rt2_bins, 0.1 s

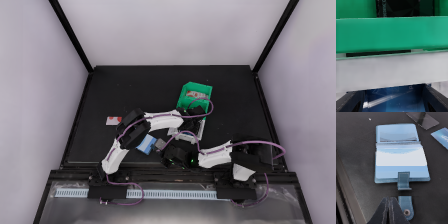R 120 66 72, 42 70 -58, 86 -51 0, 0. L 271 -100 33, 28 -19 -94, -33 -94 10, 58. Camera -182 -3 965, 51 3 -86, 2 -100 -2

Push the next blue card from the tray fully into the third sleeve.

0 128 128 128 128 128 128 255 128 128 128 128 128 128 87
